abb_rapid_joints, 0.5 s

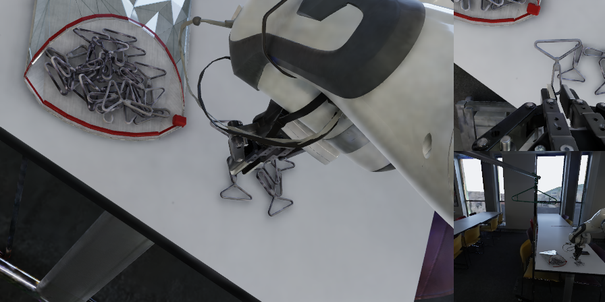R joints 7 35 -30 -109 28 137 140, 587 -225 86, 2 2 -100, 2 -100 -2, 13. Camera 302 210 696, 38 -52 -76, -22 -85 47
MoveAbsJ [6.7,35.2,-29.7,-108.5,27.7,136.7,139.5], vmax, fine, tool0;
g_MoveTo 12.7;

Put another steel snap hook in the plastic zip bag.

MoveAbsJ [9.2,34.3,-31.2,-109.5,25.6,136.6,143.1], vmax, fine, tool0;
g_MoveTo 0.0;
